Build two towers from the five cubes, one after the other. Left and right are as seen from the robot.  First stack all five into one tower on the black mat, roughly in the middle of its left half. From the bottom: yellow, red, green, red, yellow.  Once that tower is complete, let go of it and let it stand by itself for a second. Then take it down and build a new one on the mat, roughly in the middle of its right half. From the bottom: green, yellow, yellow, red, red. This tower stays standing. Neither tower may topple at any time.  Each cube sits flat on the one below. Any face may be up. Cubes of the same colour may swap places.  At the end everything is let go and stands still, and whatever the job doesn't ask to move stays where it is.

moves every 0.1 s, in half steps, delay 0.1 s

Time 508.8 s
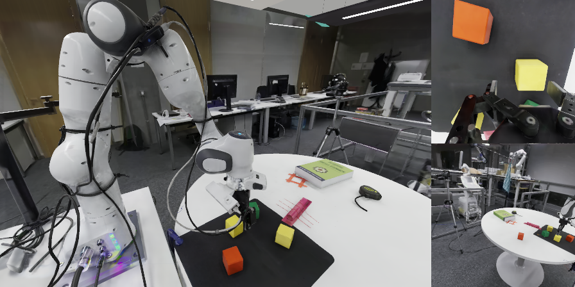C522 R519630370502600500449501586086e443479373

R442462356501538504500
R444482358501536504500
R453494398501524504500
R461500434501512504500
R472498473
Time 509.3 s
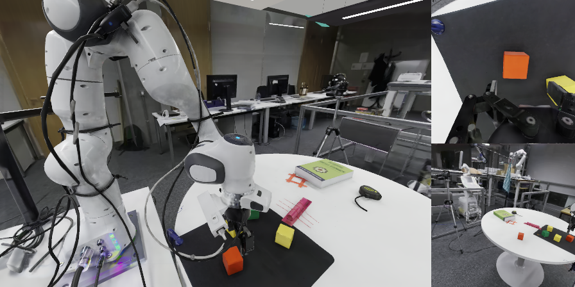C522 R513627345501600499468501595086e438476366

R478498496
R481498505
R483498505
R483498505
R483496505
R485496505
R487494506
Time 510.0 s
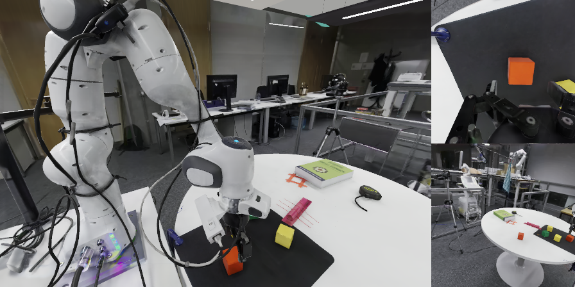C522 R511627344500600500468500595086e437476365

R491492505
R495492503
R497492504
R500494502
hold
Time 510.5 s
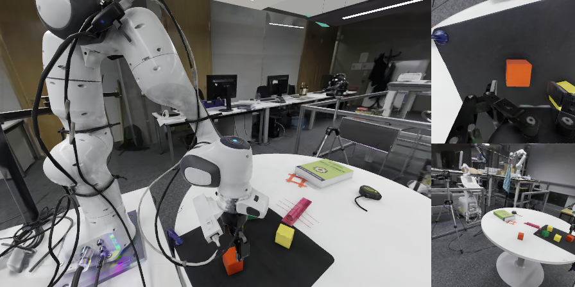C522 R510626344500600501468499595086e436476364

hold
hold
hold
hold
hold
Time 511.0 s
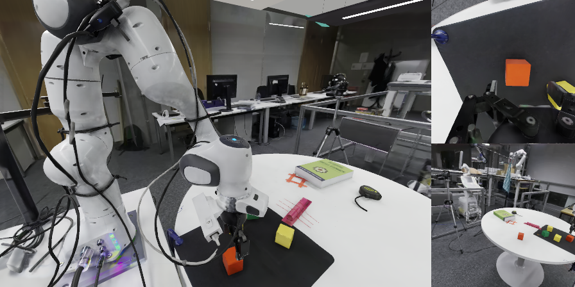C522 R510626344500600501467499595086e436475364

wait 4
R504516499
R504528499
R506556501
R510578502
R514590498
R516594493
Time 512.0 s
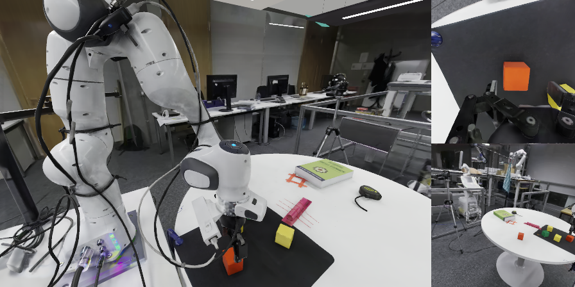C522 R508632346499600501468498595086e441478366

R520576489
R520558489
R522536492499502496460
R521520494499502494460
R521512496499502494460
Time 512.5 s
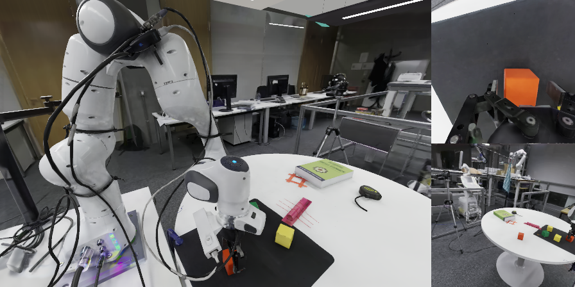C522 R509641345497600500468499595074e450482367

R519510497499500494460
R517510497501500496460
R514512498501500496460
R509496497501500496460
R502480498498500498460
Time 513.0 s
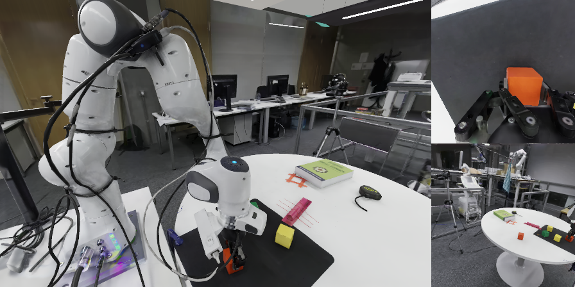C522 R510641345500600500468499595051e449482367

R499444506498500500460
R500408512500498500490
R500384547502492500490
R496372579504486501490
R491390620504476501490
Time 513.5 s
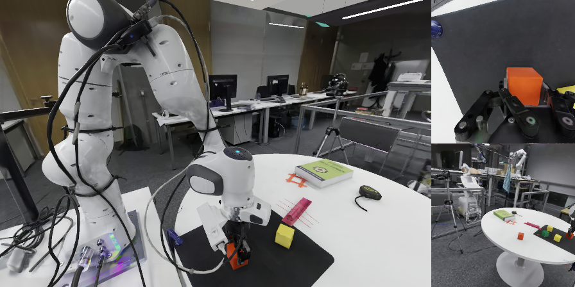C522 R514630347501600498463502593051e443479368

R484414646504470503490
R482458649504472503490
R481494641501476504490
R480516602499486504490
R482526566499494506490
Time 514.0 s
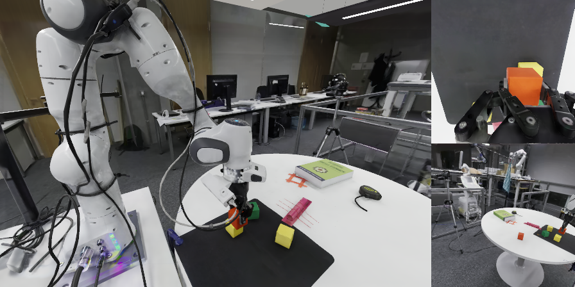C522 R516622373502600501447500585051e433475369

R489522530
R494514509
R500504502
R501500504
R501498504
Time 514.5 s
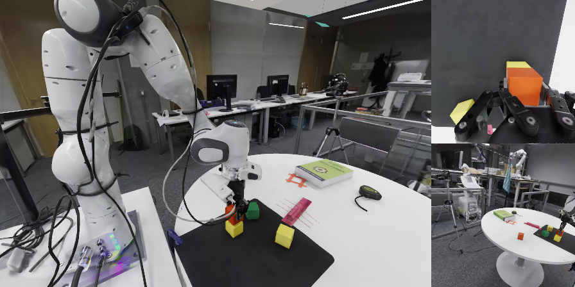C522 R514625376499600500445500584051e435475372

R501498504
R501498504
hold
hold
hold
hold
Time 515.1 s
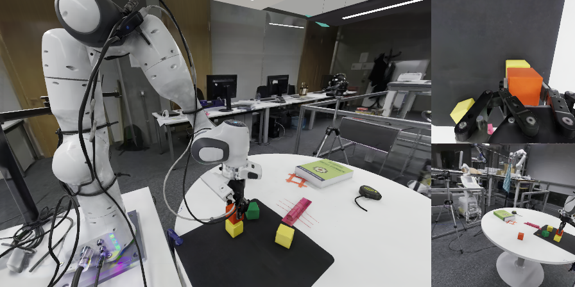C522 R514625377500600500447500585051e435475372

hold
hold
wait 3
R500512502
R501522504
R503532505
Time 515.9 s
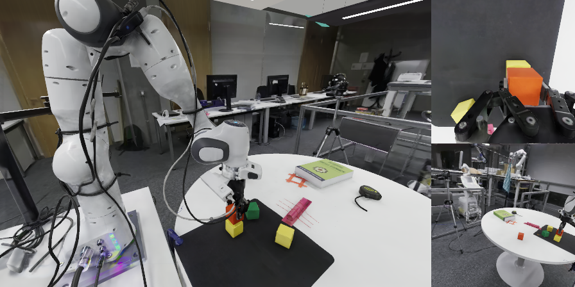C522 R514625377499600500448500585051e435476372

R505536505
R505530505
R506520503500494498490
R506510503500494498490
R504510501500494498490
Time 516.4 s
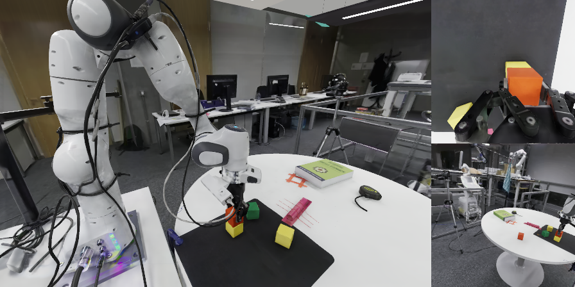C522 R514628377499600500448500586051e438477374

R504510501
R504510501
R502510500500496500536
R500510500500498500536
R500510498500498500536
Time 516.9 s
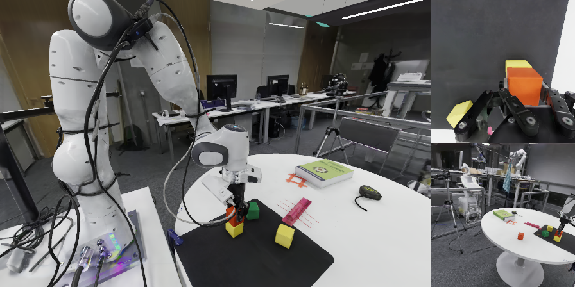C522 R515629378500600500447500585058e439477374

R500506498500498500529
R501482496500500500520
R500460498500500500511
R505422505500504500500
R506390509500506502500
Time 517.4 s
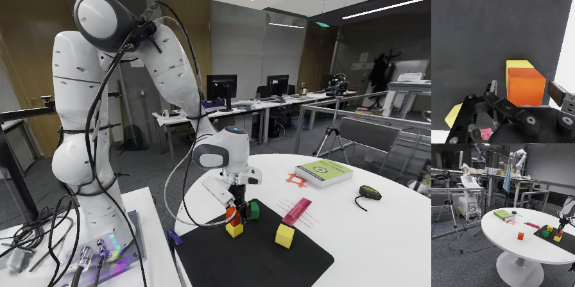C522 R516629378501600500446501584086e438477374

R520384526500520502500
R531388544502530502500
R552434564500548502500
R568476577499560504500
R572532578497562506500
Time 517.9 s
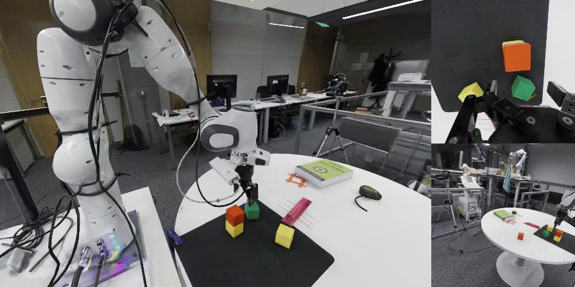C522 R525614386503600502463499593086e435476373

R574576578497560508500
R557586557494544509500
R544580538495530507500
R529548519495518503500
R519518507498512500500
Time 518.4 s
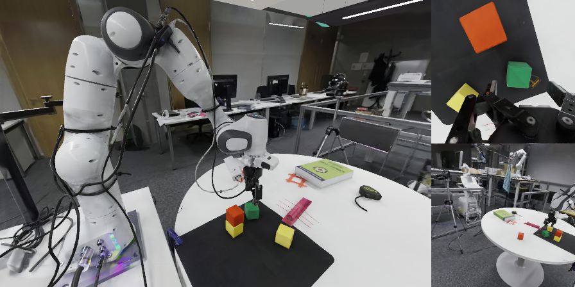C522 R535627396500600500486500599086e447483382

R510496504498508500500
R503484505500506500500
R501484504
R498486502
R496486501
